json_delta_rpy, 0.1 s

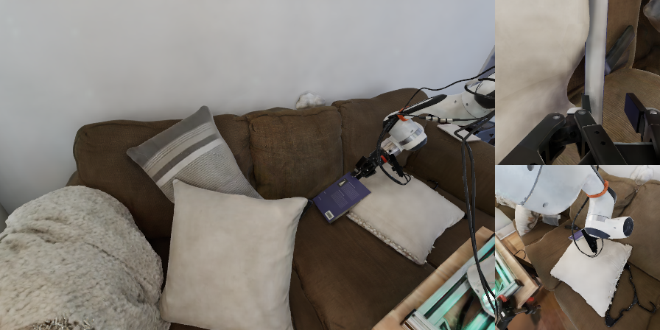R 580 -247 179, 18 68 -71, 16 69 71, 40. Camera 67 704 859, 69 -44 -57, -51 -86 5

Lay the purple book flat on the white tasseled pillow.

{"arm": {"position": {"x": 0.0, "y": 0.3, "z": -0.6}}}
